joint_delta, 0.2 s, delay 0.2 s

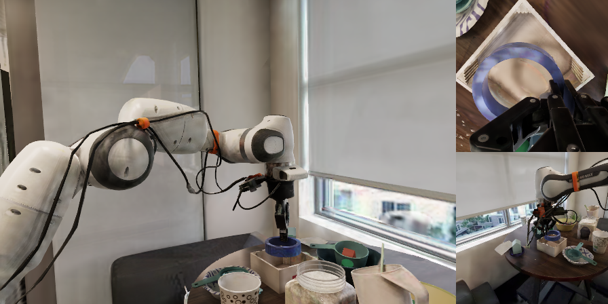R joints 21 31 -9 -71 1 102 58, 695 169 106, 3 -4 -100, 69 72 -1, 11. Camera 162 -555 412, 44 89 -7, 89 -45 -2

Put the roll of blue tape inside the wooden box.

R503508500417502595501489
